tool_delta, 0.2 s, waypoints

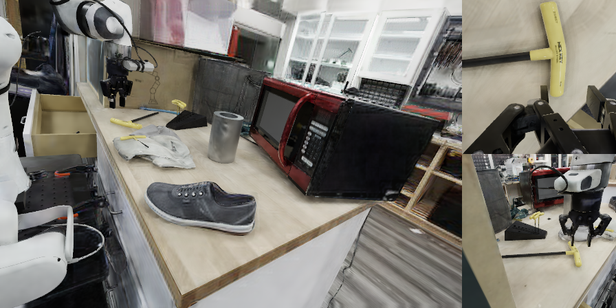R -403 230 875, 0 100 0, -28 0 -96, 46. Camera 311, 7 37 93, 98 -19 0

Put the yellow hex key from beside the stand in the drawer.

R500497502500500499501
